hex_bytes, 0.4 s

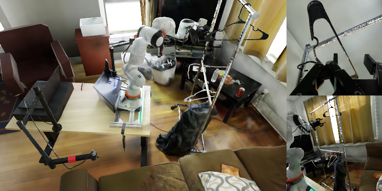R 519 608 1253, 31 -15 -94, 47 88 1, 51. Camera 1560, 0 70 72, 100 0 0

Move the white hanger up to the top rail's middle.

8E99EB70280F8088142BB
